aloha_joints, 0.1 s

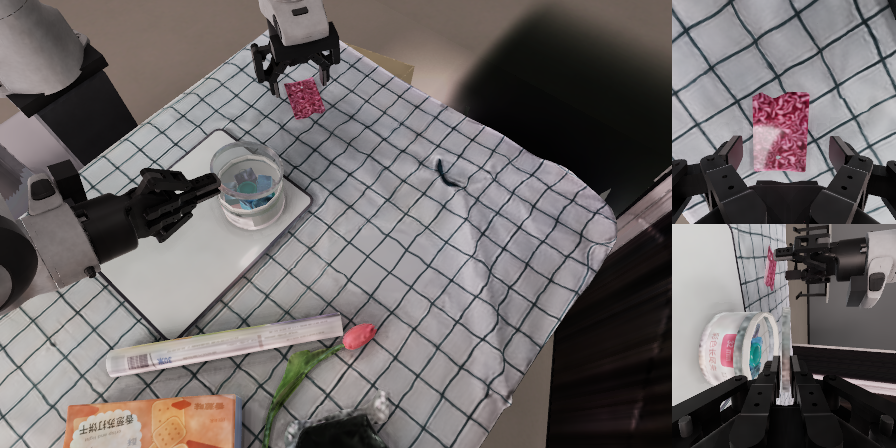R joints 15 38 23 -117 121 134 61, 471 255 106, 17 95 -28, 5 28 96, 9. L joints 13 19 18 -142 -20 160 35, 389 517 35, 2 0 -100, -50 -87 -1, 76. Camera 808 142 621, -30 33 -90, 75 67 0
[0.227, 0.338, 0.319, -2.479, -0.349, 2.799, 0.603, 0.89, 0.258, 0.667, 0.396, -2.035, 2.120, 2.334, 1.064, 0.10]

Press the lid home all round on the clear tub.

[0.258, 0.401, 0.278, -2.455, -0.386, 2.850, 0.639, 0.89, 0.265, 0.709, 0.388, -2.004, 2.127, 2.323, 1.041, 0.00]
